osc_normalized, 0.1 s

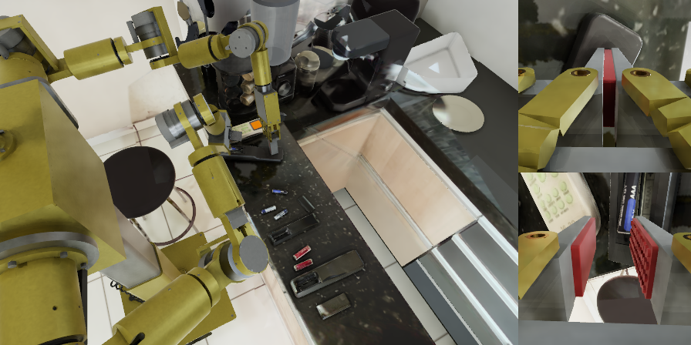R 430 111 55, 22 38 -90, -43 -78 -44, 23. L 558 44 31, -2 -41 -91, -5 -91 41, 0. Camera 269 -454 811, 23 48 -85, 90 -43 0

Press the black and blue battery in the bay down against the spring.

[0.000, 0.000, 0.000, 0.000, 0.000, 0.000, 0.46, 0.000, 0.000, 0.000, 0.000, 0.000, 0.000, 1.00]
